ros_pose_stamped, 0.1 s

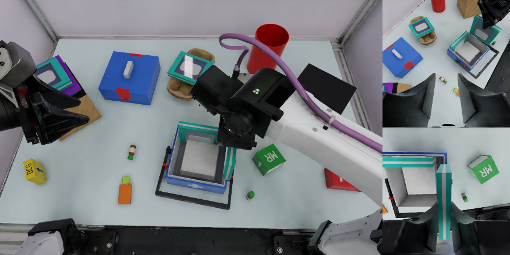R 229 -89 186, 38 -9 -92, -16 -99 3, 20. L 223 219 334, 53 -76 -38, -82 -58 0, 40. Camera 0 -2 707, 45 2 -89, 2 -100 -1
right_pose: {position: {x: 0.2286, y: -0.0886, z: 0.1860}, orientation: {x: 0.977, y: -0.076, z: 0.197, w: 0.033}}
right_gripper: {position: 0.0200}
left_pose: {position: {x: 0.2231, y: 0.2185, z: 0.3343}, orientation: {x: 0.736, y: -0.382, z: 0.496, w: 0.257}}
left_gripper: {position: 0.0399}

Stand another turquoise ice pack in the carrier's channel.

right_pose: {position: {x: 0.2372, y: -0.0761, z: 0.1897}, orientation: {x: 0.970, y: -0.084, z: 0.227, w: 0.011}}
right_gripper: {position: 0.0000}
left_pose: {position: {x: 0.2230, y: 0.2185, z: 0.3343}, orientation: {x: 0.736, y: -0.382, z: 0.496, w: 0.258}}
left_gripper: {position: 0.0402}
